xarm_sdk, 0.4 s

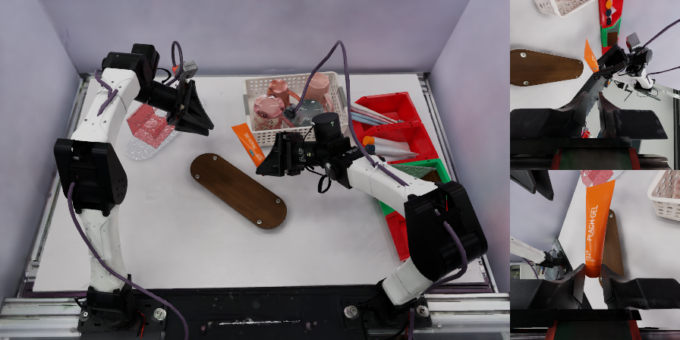R 313 -28 147, 31 85 -44, 50 -53 -68, 29. L 382 110 225, -3 -86 -51, -6 -51 86, 25. Camera -173 2 946, 52 -1 -86, -1 -100 0
right.set_servo_cartesian([313.4, -27.6, 146.9, -122.6, -36.1, 0.8])
right.set_gripper_position(272)
left.set_servo_cartesian([382.5, 109.5, 224.9, 120.7, -2.0, -3.2])
left.set_gripper_position(231)

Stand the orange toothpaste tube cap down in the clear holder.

right.set_servo_cartesian([306.0, -7.0, 154.3, -116.3, -44.6, 3.9])
right.set_gripper_position(0)
left.set_servo_cartesian([383.0, 109.7, 219.0, 121.1, -1.4, -3.3])
left.set_gripper_position(237)
